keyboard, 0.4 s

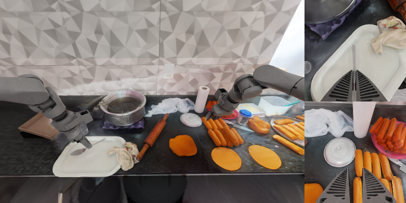R 372 520 597, -3 90 44, 100 0 8, 38. L -343 564 427, 15 98 14, 65 0 -76, 7. Base. Camera 620, 0 55 84, 100 0 0

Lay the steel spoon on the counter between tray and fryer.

R> d8 f14 w22 i3 q1 L> d11 w25 i6 e8 j2 x7
